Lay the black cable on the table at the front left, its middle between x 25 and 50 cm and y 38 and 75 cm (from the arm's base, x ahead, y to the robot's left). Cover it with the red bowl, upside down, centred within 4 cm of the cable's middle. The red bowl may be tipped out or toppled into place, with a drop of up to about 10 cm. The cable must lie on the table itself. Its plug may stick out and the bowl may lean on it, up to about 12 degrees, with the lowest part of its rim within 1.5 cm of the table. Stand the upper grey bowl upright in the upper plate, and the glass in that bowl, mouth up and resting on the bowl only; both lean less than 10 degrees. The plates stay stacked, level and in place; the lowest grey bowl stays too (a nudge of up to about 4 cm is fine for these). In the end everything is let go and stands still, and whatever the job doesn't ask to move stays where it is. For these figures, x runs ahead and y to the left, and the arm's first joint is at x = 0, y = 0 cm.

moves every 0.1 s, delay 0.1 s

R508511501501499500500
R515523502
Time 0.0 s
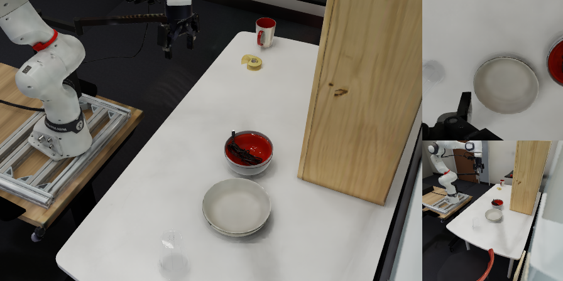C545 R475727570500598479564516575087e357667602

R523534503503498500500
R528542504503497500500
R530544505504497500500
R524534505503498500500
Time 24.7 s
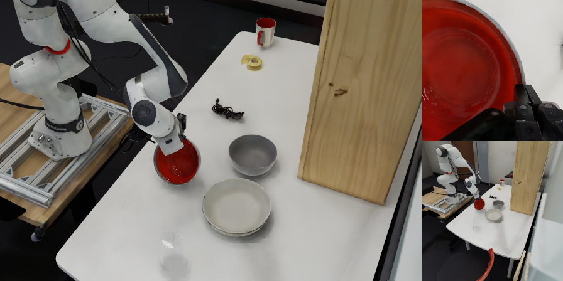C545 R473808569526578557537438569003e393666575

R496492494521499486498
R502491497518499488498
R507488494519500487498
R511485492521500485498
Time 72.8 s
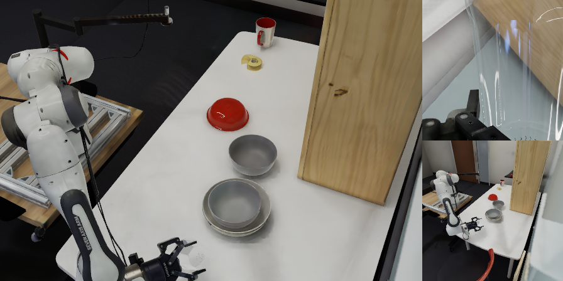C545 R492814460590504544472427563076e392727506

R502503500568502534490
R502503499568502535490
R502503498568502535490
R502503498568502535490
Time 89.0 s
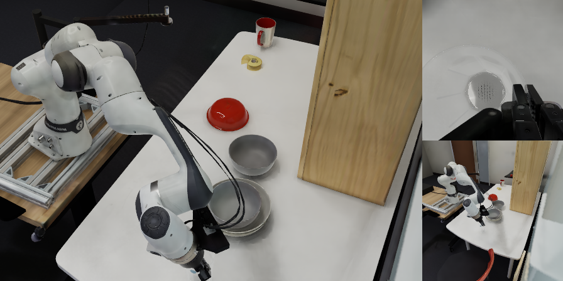C545 R494816449530592523544508411005e423705531

R501484504
R507468515
R513453526
R521441541
R524436552
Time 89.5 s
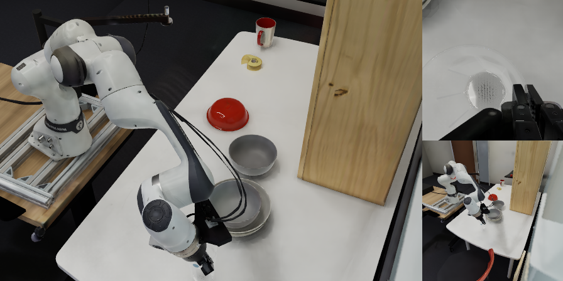C545 R497811453531592524546507411005e422701534

R520444553
R514455548500501503495
R509464541499502504495
R502476526499502504495
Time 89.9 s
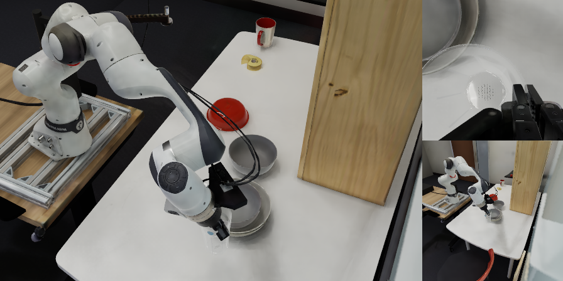C545 R507796469532591525547508412005e421691543

R504482525499503503495
R508486528499503503495
R512487533498503503495
R511488527498502503495
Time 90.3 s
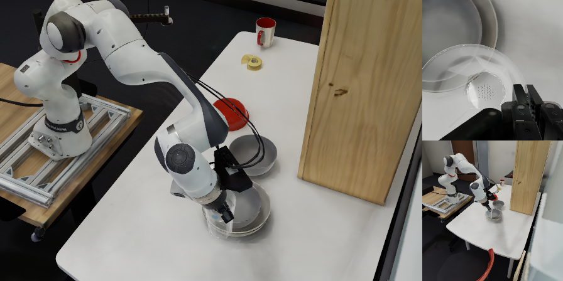C545 R510793479532591525547508412005e420686549

R513488529498502502495
R514489530499502502495
R515490533499502502495
R513490527499502502495
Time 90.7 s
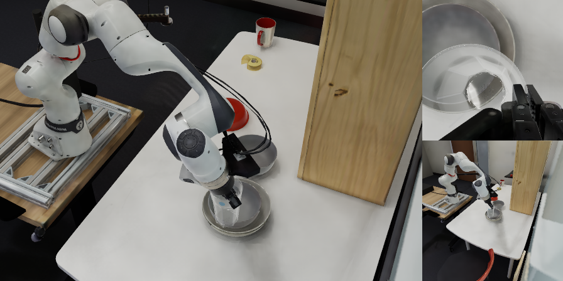C545 R515792491531592525547508412005e420683554

R514494528498503502495
R515499528498503502495
R515502530498503502495
R514513526499502502495
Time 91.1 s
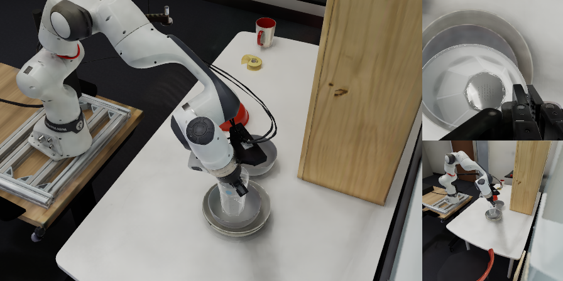C545 R520793501531592525547508412005e420682558

R512522521
R511528515
R510536506499503501495
R510541500499503500495
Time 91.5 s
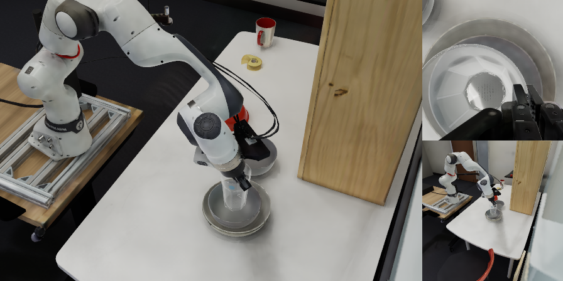C545 R522801511529592525547509412005e422682560

R510534495
R510525492
R510516490
R510506490
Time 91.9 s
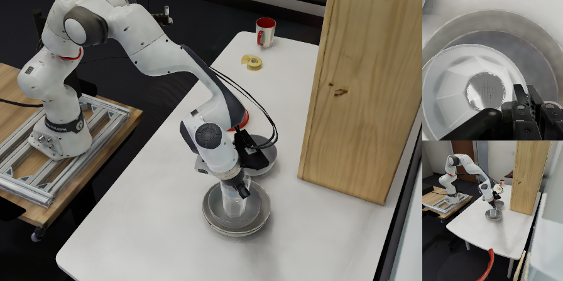C545 R522812513529593524545509411005e426686559

R510503490
R510503490
R509503490
R509503490500501499531
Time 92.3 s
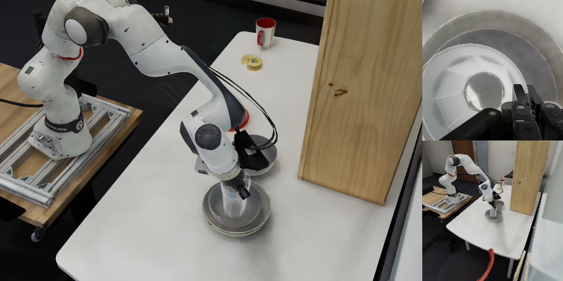C545 R522812513529593524545508411005e426686559

R509503490500501499531
R509503491500501499530
R508502492500500500520
R506499495500500500510
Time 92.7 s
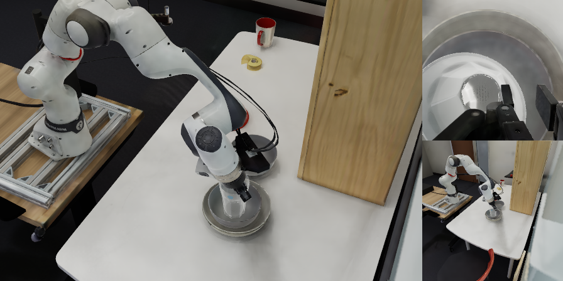C545 R523813511530593523545508411030e427687558

R503497498
R500497500
R498497502
R497497502
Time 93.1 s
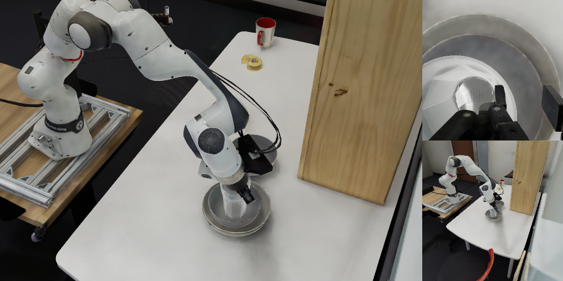C545 R525814510530592523545507411036e428689558

R497498503
R497498503
R497498502
R498498501
R494486498
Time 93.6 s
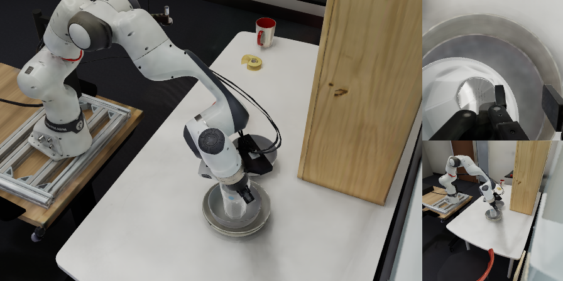C545 R525814510530592523545508411036e428688558

R490474495
R484456490500500500540
R478442487500500500540
R478445489500501500540
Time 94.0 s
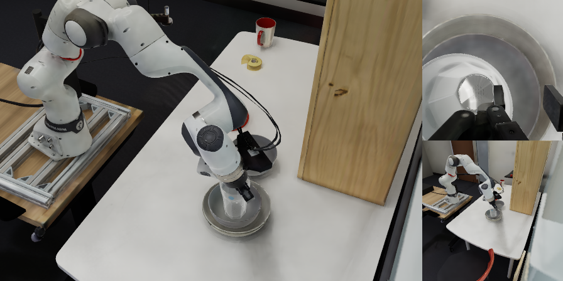C545 R524807508530592524545508411043e426686558

R479454493500501501539
R483474499499501501530
R488490503499500502520
R491500505499500502511
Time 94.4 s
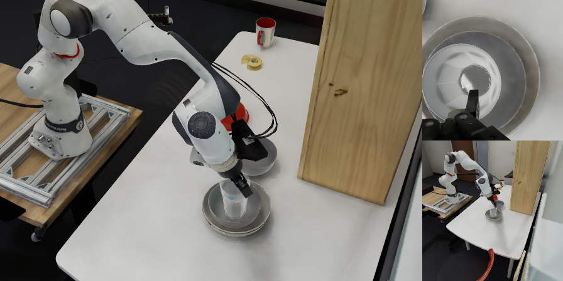C545 R520793504531592524545508411081e419680559

R493504505
R494503505
R495502504
R496501504
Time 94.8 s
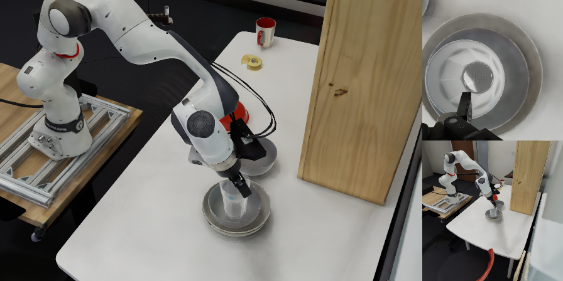C545 R519793505530592524545508411087e418680560

R498499502
hold
hold
R500500498
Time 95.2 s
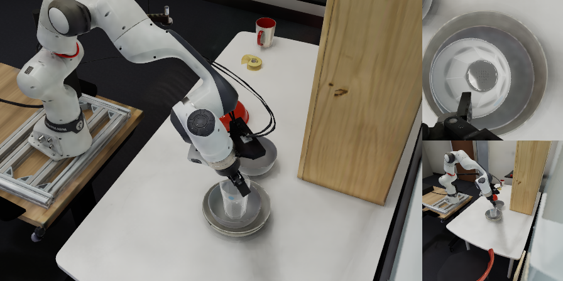C545 R518793506529592524545509411087e418679560

R500501498
R501502498
R501501499
hold
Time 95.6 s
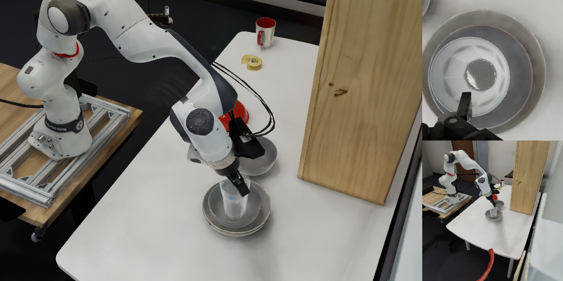C545 R518793506530593523545508411087e418679561

hold
hold
hold
hold
